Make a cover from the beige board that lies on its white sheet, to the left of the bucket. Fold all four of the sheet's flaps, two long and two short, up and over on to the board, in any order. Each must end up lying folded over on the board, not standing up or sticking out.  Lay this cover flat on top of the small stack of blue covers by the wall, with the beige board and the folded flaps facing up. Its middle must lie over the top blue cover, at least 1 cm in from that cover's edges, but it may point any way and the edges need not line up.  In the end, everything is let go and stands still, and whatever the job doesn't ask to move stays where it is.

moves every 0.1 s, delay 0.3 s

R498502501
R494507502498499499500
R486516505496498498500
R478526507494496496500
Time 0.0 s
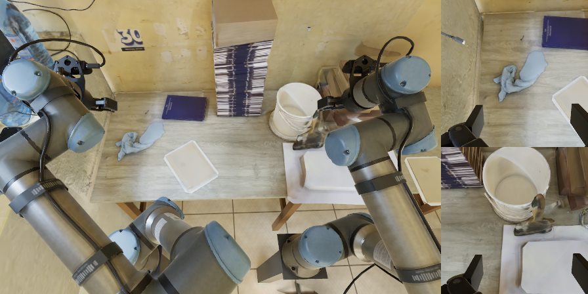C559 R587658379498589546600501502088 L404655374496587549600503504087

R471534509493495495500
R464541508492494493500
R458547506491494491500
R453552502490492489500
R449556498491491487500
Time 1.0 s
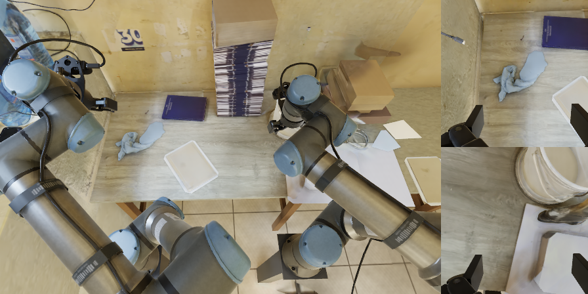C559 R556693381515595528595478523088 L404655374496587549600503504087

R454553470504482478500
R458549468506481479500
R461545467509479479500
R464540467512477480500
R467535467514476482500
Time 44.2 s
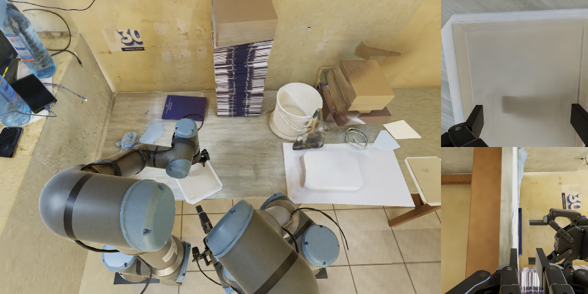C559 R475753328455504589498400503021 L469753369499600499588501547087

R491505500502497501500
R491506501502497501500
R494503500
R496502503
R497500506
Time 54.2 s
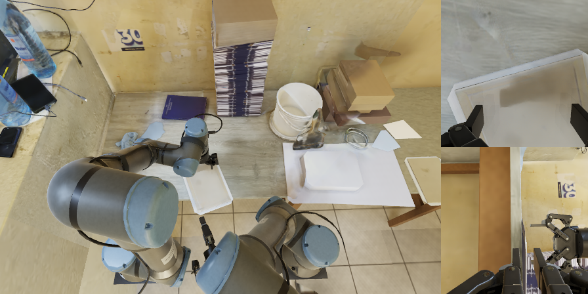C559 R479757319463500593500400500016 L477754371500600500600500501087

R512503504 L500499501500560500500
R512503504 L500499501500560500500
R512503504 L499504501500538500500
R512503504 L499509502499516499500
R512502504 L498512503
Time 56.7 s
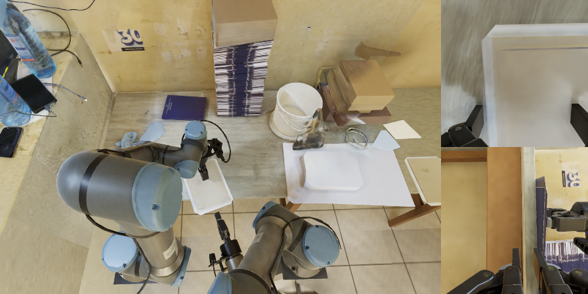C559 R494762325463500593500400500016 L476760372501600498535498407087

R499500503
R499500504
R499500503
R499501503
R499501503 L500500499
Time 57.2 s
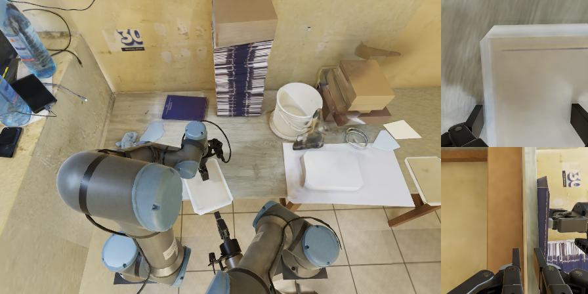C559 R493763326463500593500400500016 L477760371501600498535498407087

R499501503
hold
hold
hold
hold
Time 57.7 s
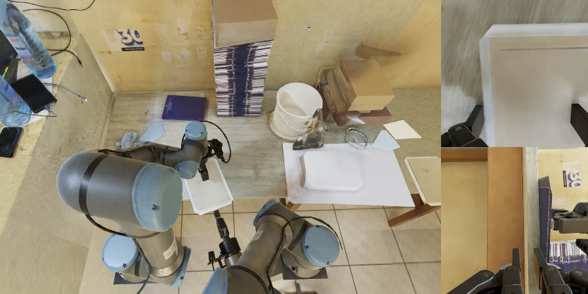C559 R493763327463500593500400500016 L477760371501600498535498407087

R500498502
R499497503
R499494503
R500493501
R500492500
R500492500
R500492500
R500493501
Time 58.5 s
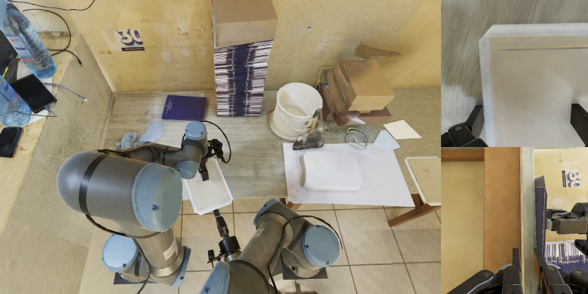C559 R493761328463500593500400500016 L477760371501600498535498407087

R500494502
R499494502
R499495503
R499496503
R499498505
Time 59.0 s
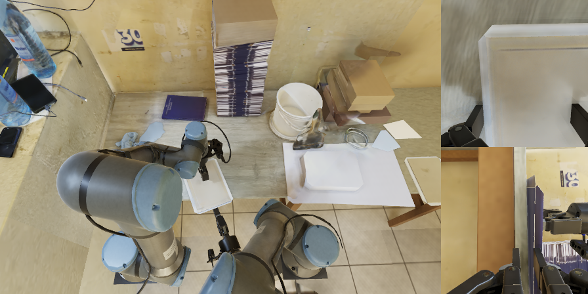C559 R493758328463500593500400500016 L477760371501600498535498407087

R499499505
R498500506
R498501506
R498501506
R498501506
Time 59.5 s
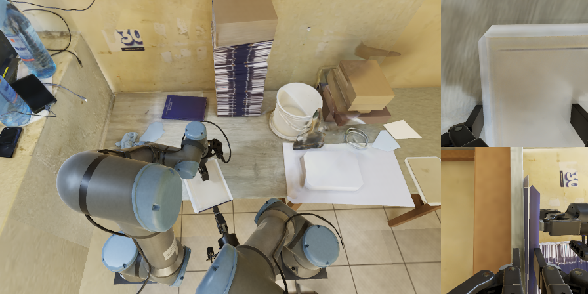C559 R492757330463500593500400500016 L477760371501600498535498407087

R498501506
R498501507
R498501505
R499499502 L500500501
L500499501
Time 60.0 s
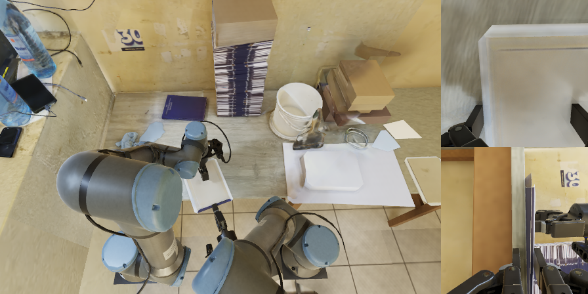C559 R491758333463500593500400500016 L477760371501600498535498407087

R500497500 L499496501
R500496500 L499493502
R500496500500500500484 L499493502
R500498500500500500484 L500495501
R500499500500500500485 L500497500
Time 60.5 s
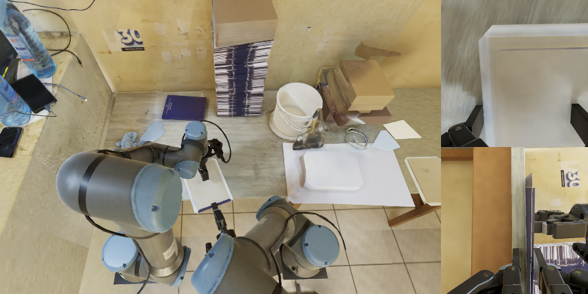C559 R490758334463500593500400500016 L477759371501600498535498407087

L500497501
L500497501
L500497501
L500497500
L501497499
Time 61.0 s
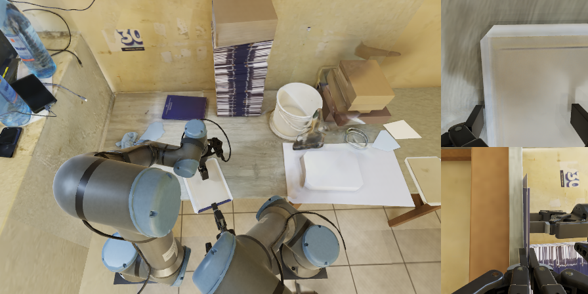C559 R490757334463500593500400500003 L477757371501600498535498406087

L501497499
L501498498
L501498498
L501498498
L500499498
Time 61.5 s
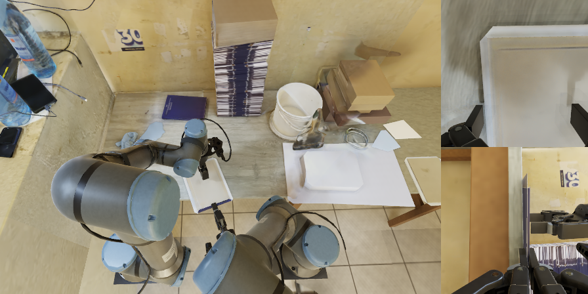C559 R490757334463500593500400500003 L477756371501600498535498407087

L500499499
hold
hold
hold
hold
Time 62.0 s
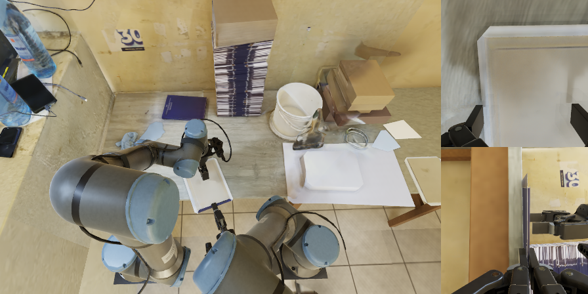C559 R490757334463500593500400500003 L477755370501600498535498407087

R500499500 L500497495498493496500
R500497500 L499495490496485493500
R500495500 L498492486495481490500
R500494500 L498492486495482491500
R500495500 L499493490497488494500
R502493500500501500497 L501492492497490495500
R503492501501503500497 L504490493497491494500
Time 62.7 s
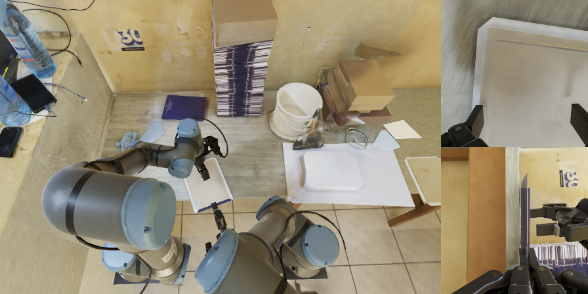C559 R490755334463500593500400500003 L477753367510599495550490414087

R504490501501503500497 L505488492497490493500
R503490500500503500497 L505488492497490494500
R504490500500503500497 L505488491497490494500
R504490500500503500497 L505487492496490494500
R504490500501503501497 L505487492497490493500
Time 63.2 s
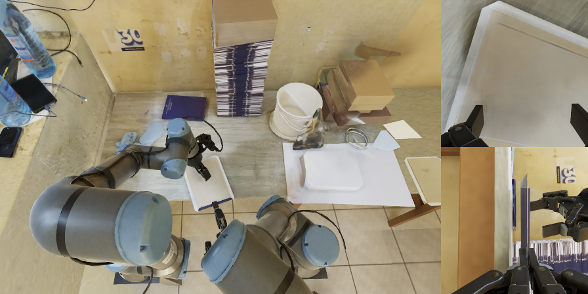C559 R492752334466499594500400499003 L478748363521597493563481424087

R503490500500503501497 L504487492497490494500
R503490500501503500497 L504487492497490494500
R502494500 L503492494497494496500
R502494500500502500497 L503492495498494496500
R503493500500503501497 L503490494497493495500
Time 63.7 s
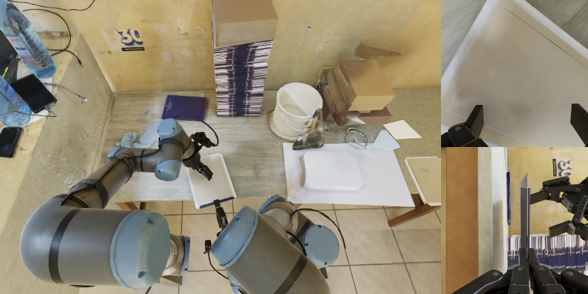C559 R493747334470498595500400498003 L481742359532594493571471436087

R504490500500503501497 L503486492497490494500
R504490500501503500497 L503486492496490494500
R503490500500503500497 L504487491496490494500
R503490500500503500497 L504487492496490494500
R503490500500503501497 L503487492496490493500
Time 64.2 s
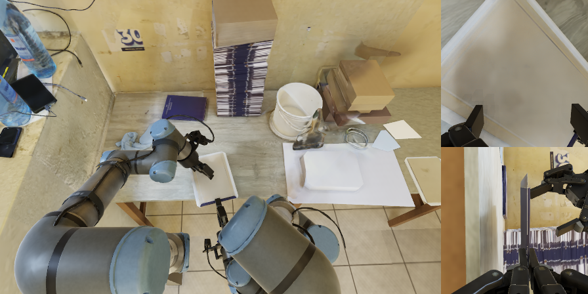C559 R495743334474498597500400498003 L483737357541591494576462447087

R504490500501503500497 L503487492496490494500
R504490500501503500497 L503488492496490494500
R504490500501503500497 L503488492496490494500
R503489500500503501497 L503487492496490493500
R503490500500503501497 L503487493496490494500
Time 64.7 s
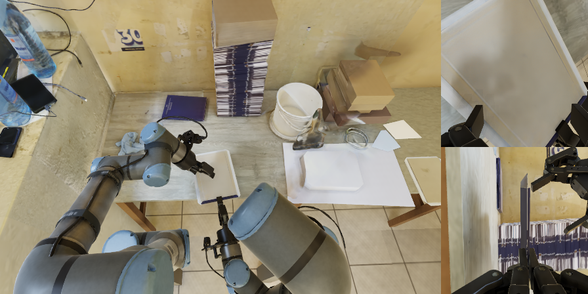C559 R496739334479497598500400497003 L484730353551586496579452462087

R504490501500504500497 L502487492496490494500
R504490500501504500497 L502488492495489494500
R504490500500503500497 L502489493496490494500
R503490500500503501497 L502488493496490494500
R504489500500503500497 L501487493496490494500
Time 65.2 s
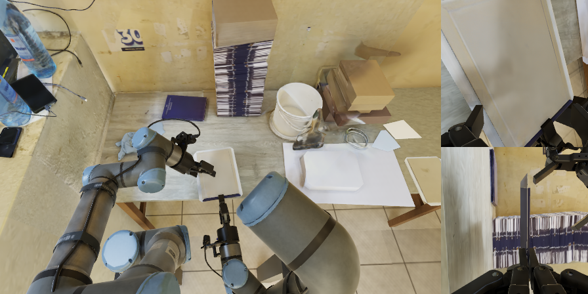C559 R498734335484496599500400496003 L486724350559580499578442478087

R503490500501503500497 L501488493495491494500
R504489500501503500497 L502490492494489494500
R504487500501504501497 L502490491494487493500
R504490500500503501497 L501493494496490495500
R501496500 L500497498498496497500
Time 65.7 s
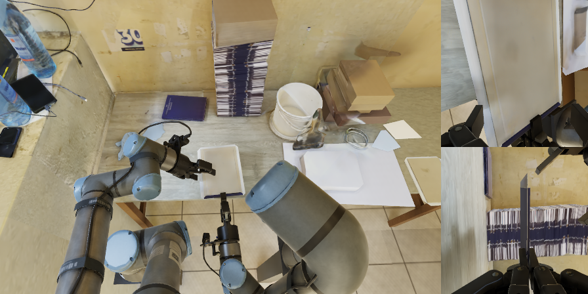C559 R500729335488495599500400495003 L487718347567574504574434494087

hold
hold
hold
hold
L500505500503501501500
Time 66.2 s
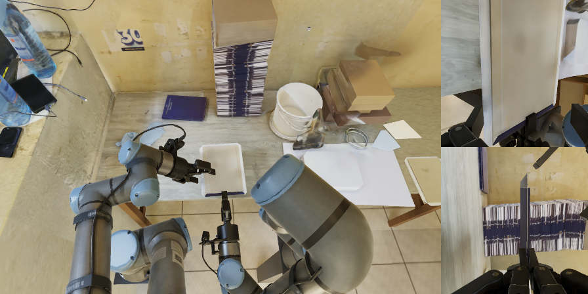C559 R501726335491495599501400495003 L487716345570571508571429504087

L501508500505501501500
L502511499504501501500
L503511500
L505511500
L506511500
L507506500
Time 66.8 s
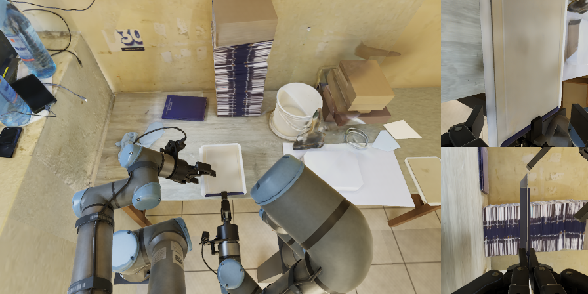C559 R501726335491495599501400495003 L487719345570571510571430501087

L508503500
L505499499
L503498498
L500496499
L499494500
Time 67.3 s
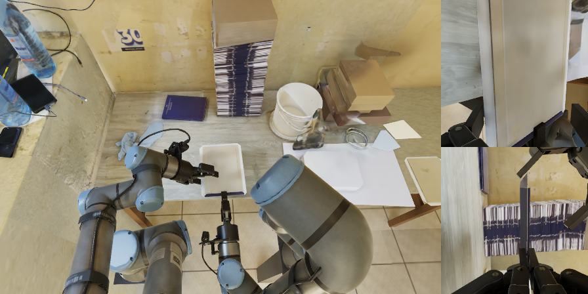C559 R501726335491495599501400495003 L490722345570571510571430500087

L500493499
L500494499
L501495500
L502495500
L503495500
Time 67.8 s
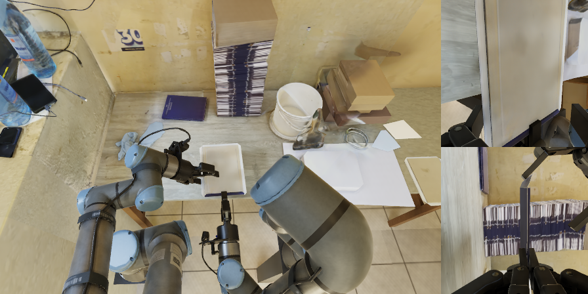C559 R501726335491495599501400495003 L490720345570571510571430501087

L503496500
L503497500
L504498500
L505498500
L506499500
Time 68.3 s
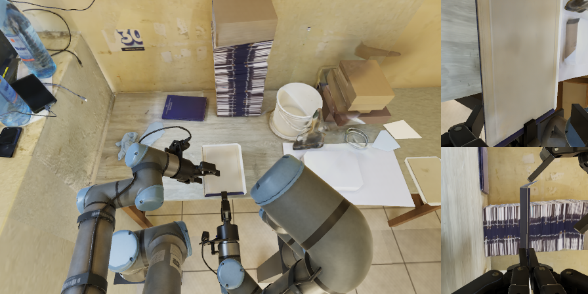C559 R501726335491495599501400495003 L491718345570571510571430501087

L506499500
L507500500
L506502500
L507503500
L506505500
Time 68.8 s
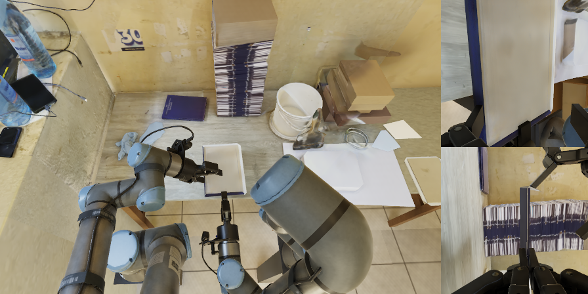C559 R501726335491495599501400495003 L493717345570571510571430501087

L507505499
L504504499
L503504499
L501504500
L501504499
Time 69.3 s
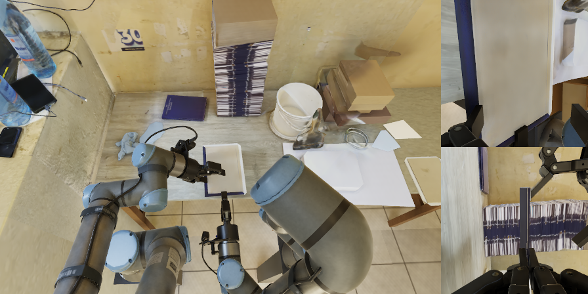C559 R501726335491495599501400495003 L496718346570571510571430500087

L500503499
L500497499
L500492499
L500487499
L499486499
